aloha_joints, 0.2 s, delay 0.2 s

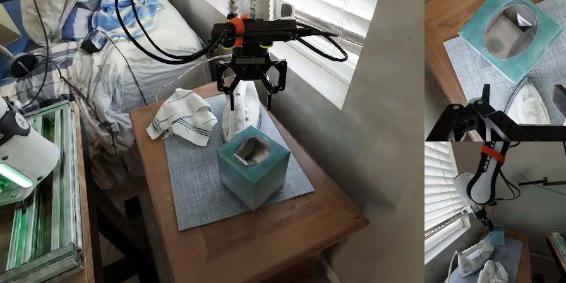R joints -14 23 6 -127 -31 137 -39, 493 -121 178, -19 -28 -94, -84 54 0, 74. Camera 284 -493 546, 19 65 -74, 90 -41 -13
[-0.251, 0.408, 0.112, -2.210, -0.541, 2.399, -0.686, 0.84]

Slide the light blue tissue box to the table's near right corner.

[-0.249, 0.514, 0.078, -2.200, -0.642, 2.496, -0.649, 0.85]
